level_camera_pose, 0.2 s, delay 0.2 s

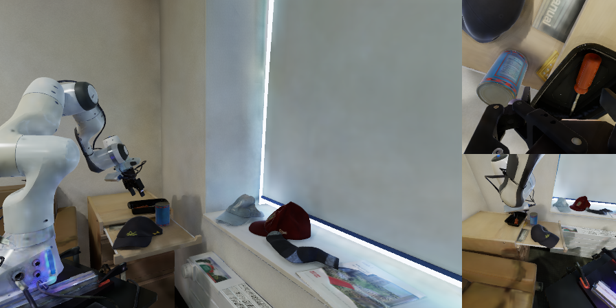R -493 408 1454, 33 92 20, -76 13 64, 85. Camera 516, 0 11 99, 100 -2 0
R377602613533592520424513564085

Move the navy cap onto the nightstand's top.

R386606593515598514408508538085
